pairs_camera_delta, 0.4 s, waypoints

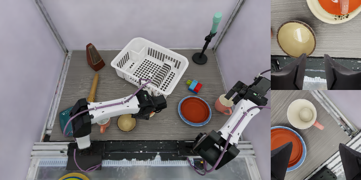R 514 66 824, 44 1 90, 71 60 -36, 88. L 17 134 869, -10 11 99, 99 13 9, 34. Camera 966, -2 -50 -87

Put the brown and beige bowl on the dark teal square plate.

R: position x=+0 y=+0 z=+0 grip=+1 | L: position x=-5 y=+25 z=+17 rotation rx=-0.5 ry=-0.6 rz=+2.5 grip=+1
